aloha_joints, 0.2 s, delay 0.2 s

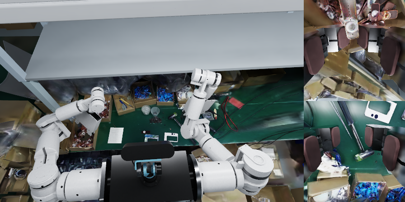R joints 157 -114 -72 -86 149 -148 -20, 413 -268 138, -2 18 -98, -10 98 18, 57. L joints -146 -69 160 -109 -72 136 -45, 350 471 103, -23 47 -85, -68 -71 -21, 21. Camera -101 -11 1277, 52 -2 -86, -6 -100 -2
[-2.553, -1.212, 2.793, -1.897, -1.264, 2.366, -0.792, 0.21, 2.740, -1.996, -1.252, -1.503, 2.599, -2.577, -0.348, 0.57]

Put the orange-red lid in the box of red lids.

[-2.545, -1.203, 2.796, -1.900, -1.246, 2.357, -0.776, 0.21, 2.740, -1.996, -1.252, -1.503, 2.599, -2.577, -0.348, 0.57]
